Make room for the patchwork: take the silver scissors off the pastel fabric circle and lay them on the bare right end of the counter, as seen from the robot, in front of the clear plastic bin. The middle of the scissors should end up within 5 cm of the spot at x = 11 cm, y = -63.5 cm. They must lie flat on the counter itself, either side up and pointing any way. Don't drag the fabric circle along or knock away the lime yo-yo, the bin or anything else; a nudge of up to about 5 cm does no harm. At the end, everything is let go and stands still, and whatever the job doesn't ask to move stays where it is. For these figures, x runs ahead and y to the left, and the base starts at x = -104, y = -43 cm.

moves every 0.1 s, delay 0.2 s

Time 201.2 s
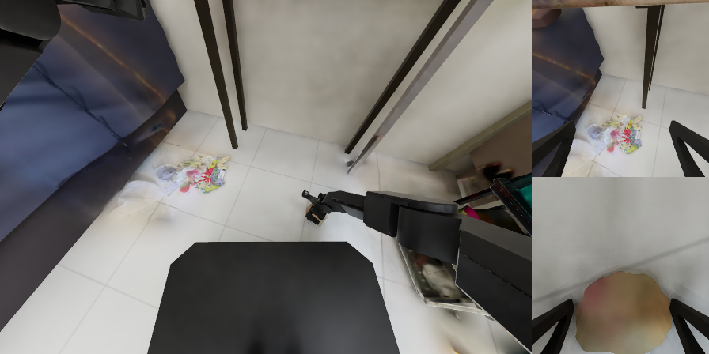C560 R561698316487599511560499580100e588583278 L434523348489553584599514504099e382530274

R502503499
R502503499
R502503499
R502503499
R502503499
R502503499
R502503499
R502502499
R502503499
R502503499
R502503499
R502503499
R502503499499501500500
R502503499
R502503499
R502503499
R502503499
R502503499
R502503499
R502503499
R502503499
R502503499
R502503499
R502503499
R502503499
R502503499
R502503499
R502503499
R502503499498501500500
R502503499
R502503500
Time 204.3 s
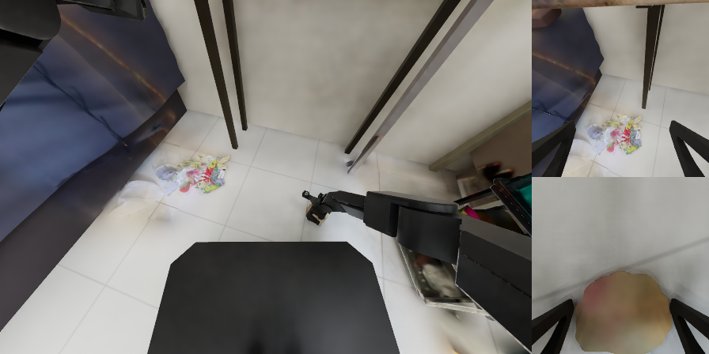C560 R561698315487599510560500580100e588583279 L434523348489553584599514504099e382530274

R501503500
R501503500
R501503500
R501503500
R501503500
R501503500
R501503500
R501503500
R501503500
R501503500
R501503500
R501503500
R501503500
R502503500
R501503500
R501503500
R501503500
R501503500
R501503500
R501503500
R501503500
R501503500
R501503500
R502503500
R502503500499501500496
R502503500
R501503500
R500503499
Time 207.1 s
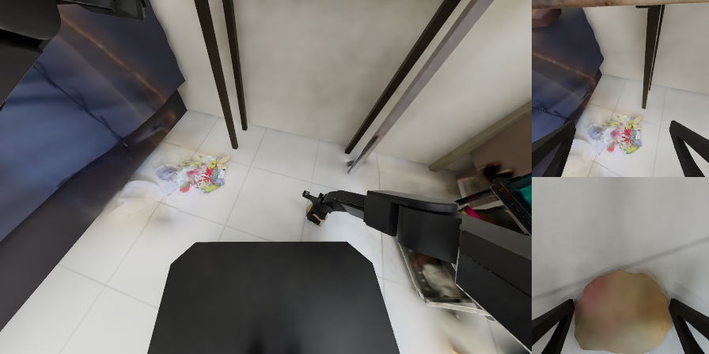C560 R561698315486599509559501580098e588583279 L434523348489553584599514504099e382530274

R500503499
R500503499
R500503499
R500503499
R500503500
R500503499
R500503499
R500503499
R500503500
R500503499
R501503500
R500503500
R500503500
R500503499
R500503499
R500503499
R500503499
R500503499
R500503499
R500503499
R500503499
R500503499
R500502500
hold
R500501499
R500501500
R499500500
R500499500
R499497500
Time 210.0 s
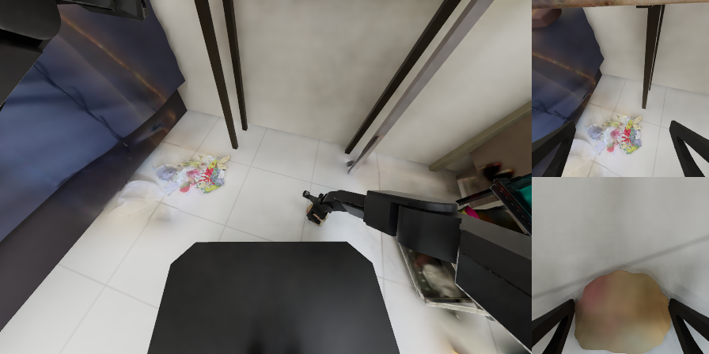C560 R561698315487599509559501580097e589583279 L434523348489553584599514504099e382530274

R498495501
R495494503
R491494507502501502500
R487494510502501503500
R485494510501500504500
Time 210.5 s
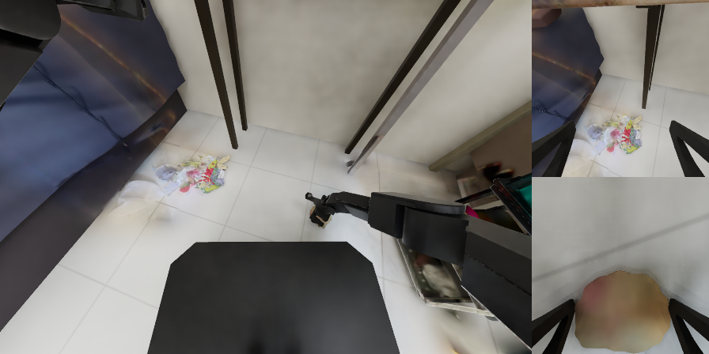C560 R565698312490599507560500580097e591583278 L434523348489553584599514504099e382530274

R487494510502500504500
R488494511502501503500
R490495510
R492496508
R496497507
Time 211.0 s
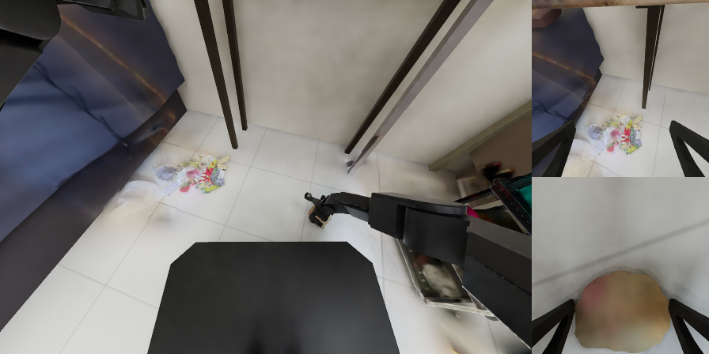C560 R564698312489599507560501580097e591583277 L434523348489553584599514504099e382530274

R496497507
R498498506
R498499504
hold
R498501501
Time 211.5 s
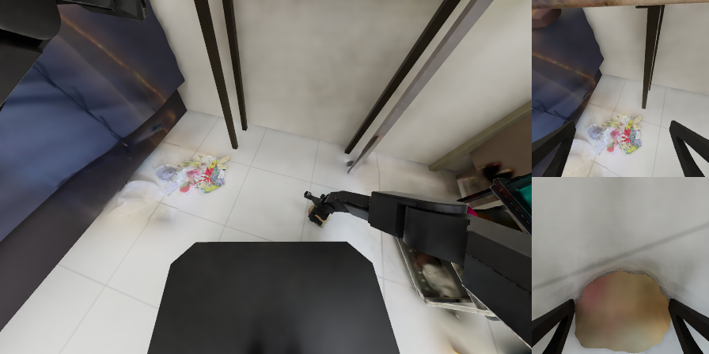C560 R563697314488599508560501580097e591582278 L434523348489553584599514504099e382530274

hold
hold
hold
hold
hold
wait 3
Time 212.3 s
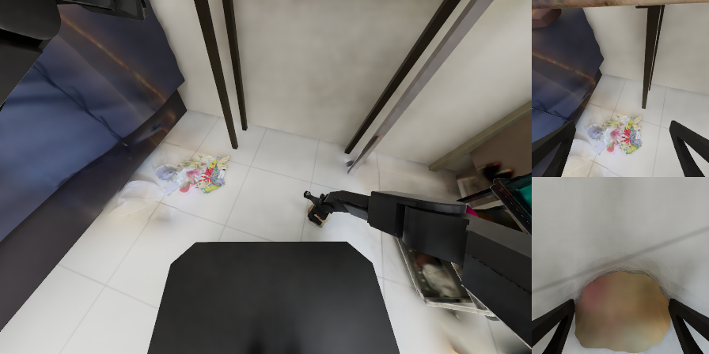C560 R562697314488599508560501580097e591582278 L434523348489553584599514504099e382530274

R500499500
R500498500
R501496500
R501494500
R504492500
R508492499
R508491499
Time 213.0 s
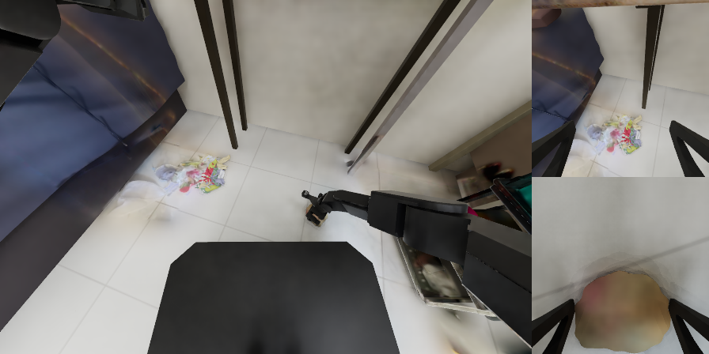C560 R560695314487599508560502580097e592582278 L434523348489553584599514504099e382530274

R505490499
R503489500
R504490500
R505494500
R506498499
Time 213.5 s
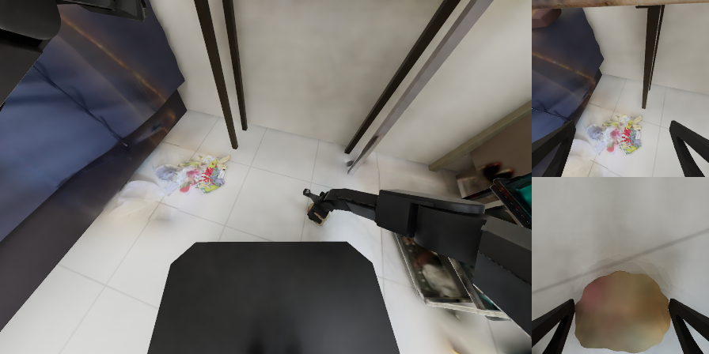C560 R560691314488599508560501580097e596580277 L434523348489553584599514504099e382530274

R505500499
R506500499
R506500499
R506500499
R505501499
R503501499
hold
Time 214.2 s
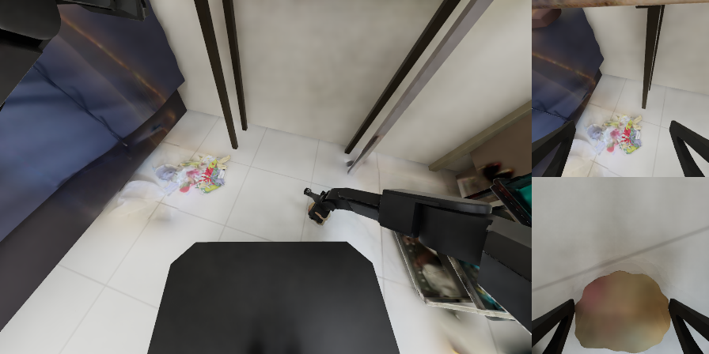C560 R561689314487599508560501580097e598579277 L434523348489553584599514504099e382530274

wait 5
B498504498
B494507496
B490510495
B487512495
B485513494
B485513494
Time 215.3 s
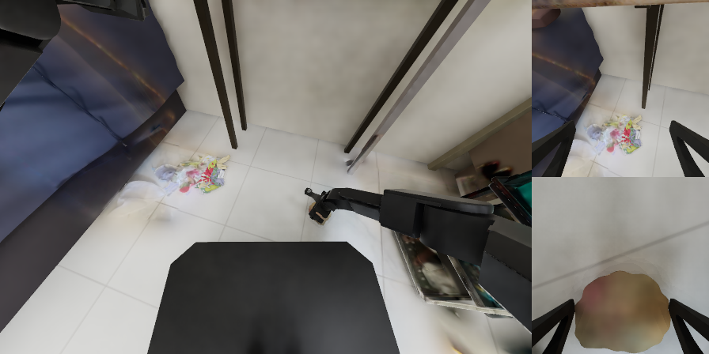C560 R562689314488599508560501580097e598579276 L433523348489553584599514504099e381530274

B484513494
B484513494
B484513495
B484514495
B485514494
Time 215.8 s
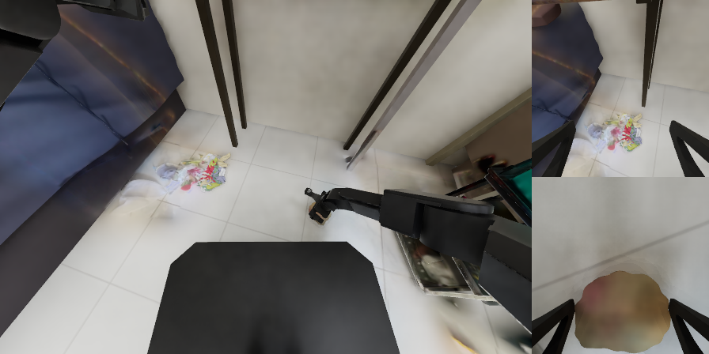C559 R559689316488599508559501581097e596579279 L431523349488553584599514505099e380530274

B485514494
B485513494
B485513494
B485513495
B484513495
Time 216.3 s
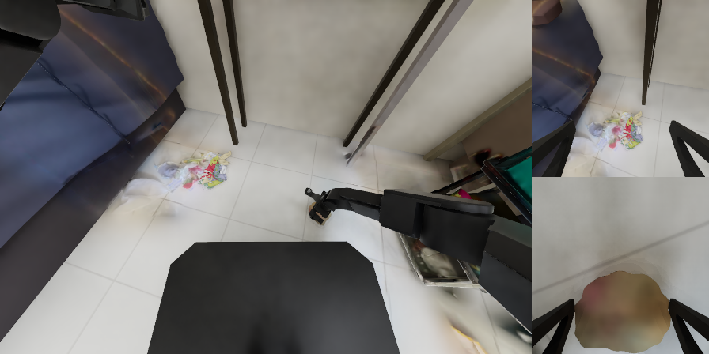C559 R564686314488599508560501580097e601576277 L436520349489553584599514504099e384527275

B484514494
B484514494
B484514494
B485513494
B485513495
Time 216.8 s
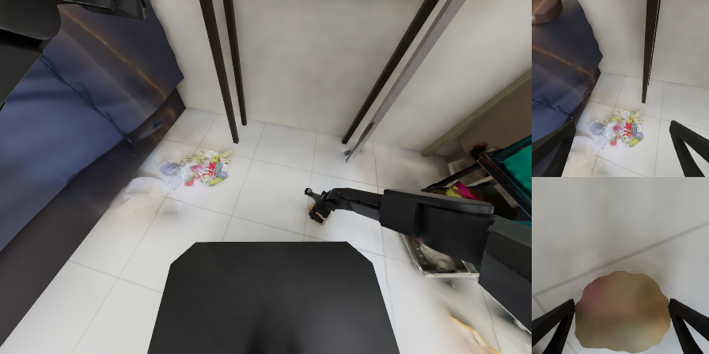C559 R563689315488599508560501580097e600578278 L435522349488553584599514504099e383529275

B485513495
B485513494
B484513494
B488510496
B492507498
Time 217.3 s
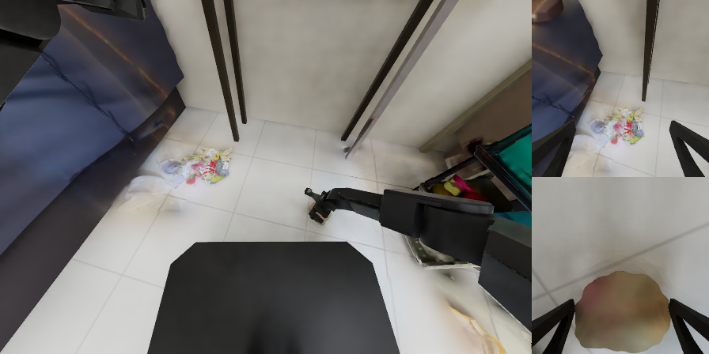C559 R558689313488599508562501579097e594578276 L431522351491553584599514502099e377529278

B495505499
hold
hold
hold
hold
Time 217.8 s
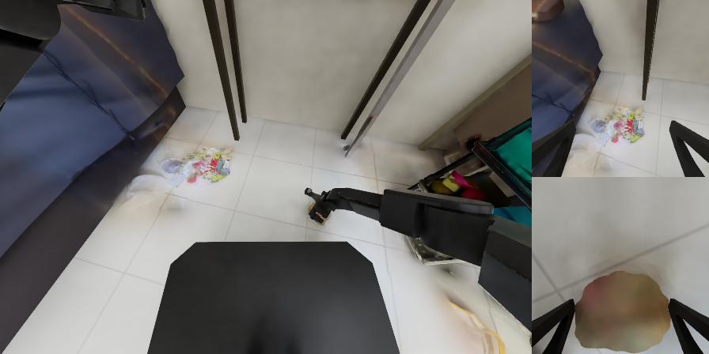C560 R563689314488599508560501580097e600578277 L434523349489553584599514504099e382530275

hold
R500499500
R500496500
R502491501500502500500
R505486503500504500500
R506480505501505500500
R503475506501505501500
R501470507501505502500
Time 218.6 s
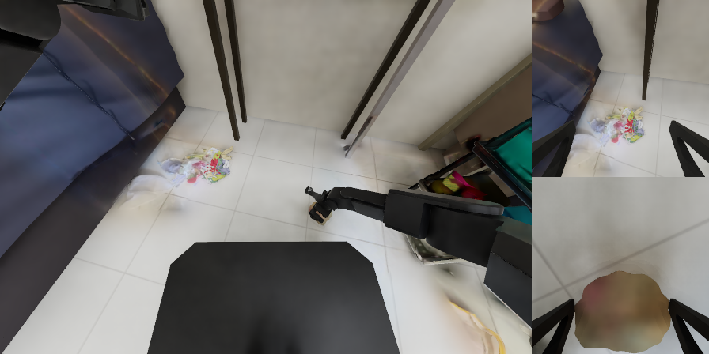C560 R563686314489599507563501578097e603577276 L434523349489553584599514504099e382530275

R501467509502505501500
R501463511502506501500
R500461510502506501500
R500459511502506501500
R500458510502507502500
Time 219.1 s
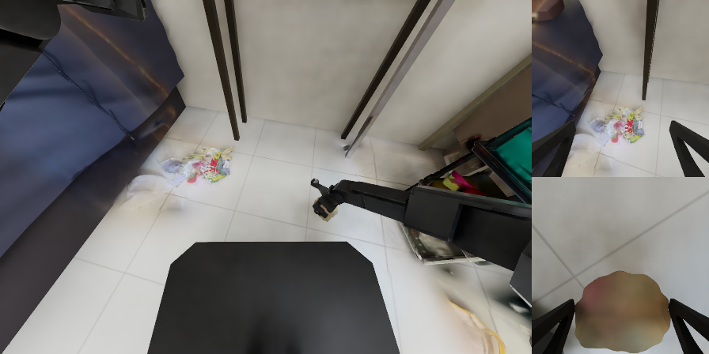C560 R565672315490599508571501570097e612571273 L434523349489553584599514504099e382530275

R501457511503507501500
R502457509502507501500
R500457509502507502500
R501456510503506501500
R501458509502506501500
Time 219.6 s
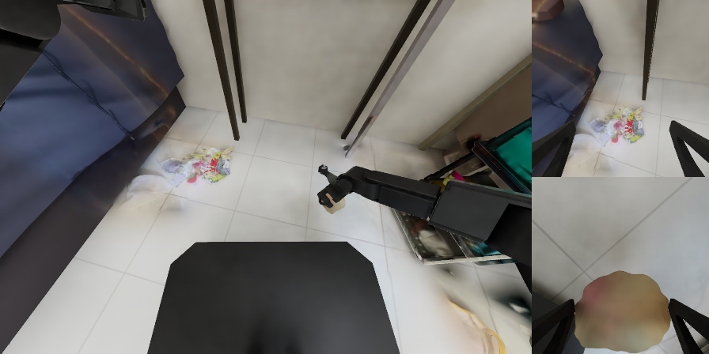C560 R566653318492599509581501559097e620564270 L434523349489553584599514504099e382530275

R501460509502506501500
R502463509502506501500
R502464508502506501500
R503468508502505500500
R502470508502504500500
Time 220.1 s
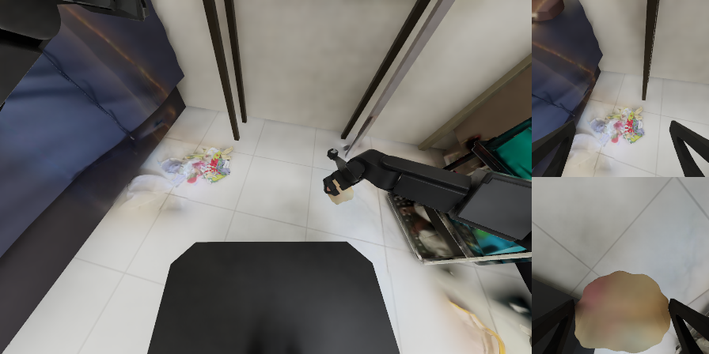C560 R567635320493599511588501548097e625557268 L434523349489553584599514504099e382530275

R502475507502504500500
R502479506502503500500
R503485504
R503489504502502500500
R503493504
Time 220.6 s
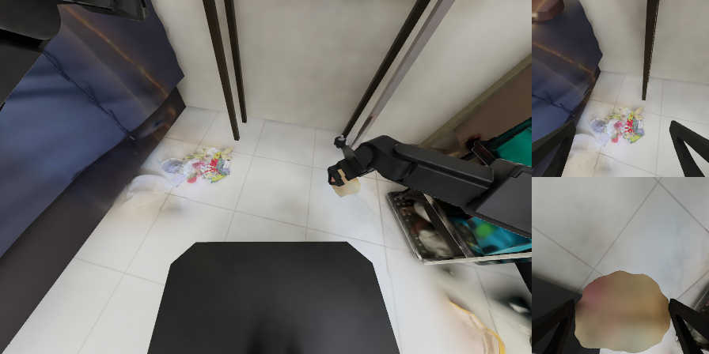C560 R568623322494599512591500542097e627553268 L434523349489553584599514504099e382530275

R502496503
R502497503
R502498503
R503498504
R503498503
R503499503
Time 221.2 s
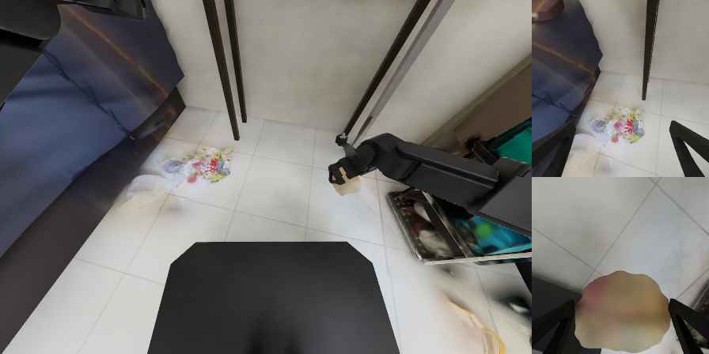C560 R568622322494599513591500541097e628552268 L434523349489553584599514504099e382530275

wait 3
R501499501
R500497500500501500500
R501491500500503500500
R499486499500503501500
R497481500500504501500
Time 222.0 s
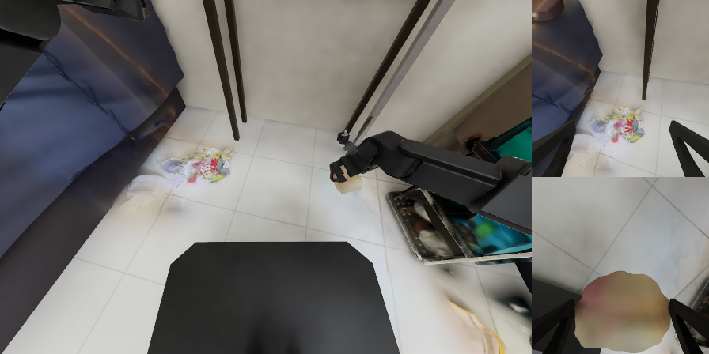C560 R569620323495599513592499539097e628551268 L434523349489553584599514504099e382530275

R497478500500505501500e503487505
R496474500501505501500e503483507
R499472499501505499500
R497473495499505500500
R495471495499506501500
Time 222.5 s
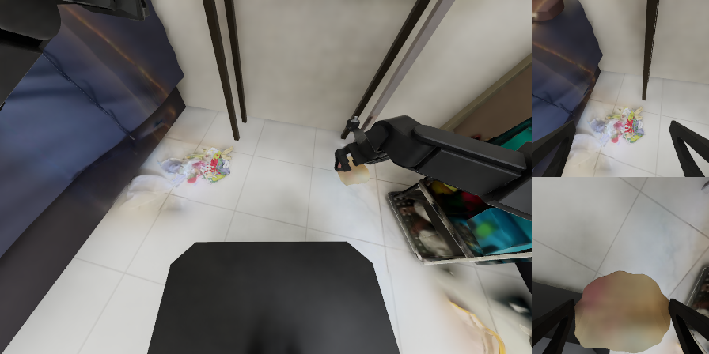C560 R570608325496599515596499528097e629546270 L434523349489553584599514504099e382530275

R496467498500507501500e502476509
R496464500501507501500e501471511
R499463500501506499500
R497468495499507500500
R497469495499507500500
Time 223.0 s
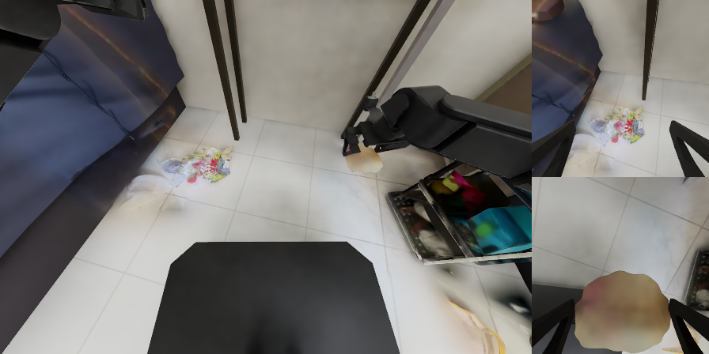C560 R570591325498599515599500512097e630535274 L434523349489553584599514504099e382530275

R496467499501506500500e497467510
R496468500501506499500e496464511
R499467499501506498500
R497473500501506499500
R496476498500505499500
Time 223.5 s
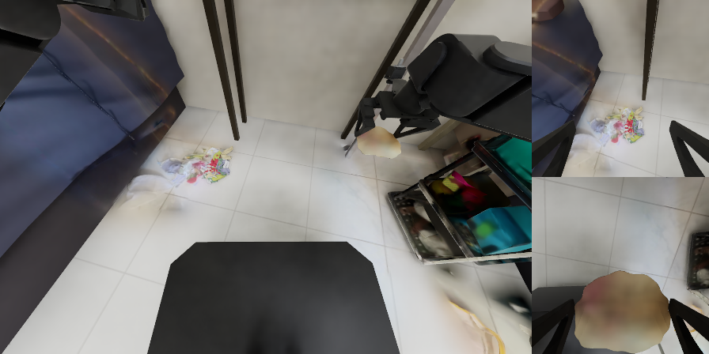C560 R570572324500599514600501495097e629521277 L434523349489553584599514504099e382530275

R495477499500504499500
R495480499499503499500
R495486498499502499500
R496488500499502499500
R496494498498501499500
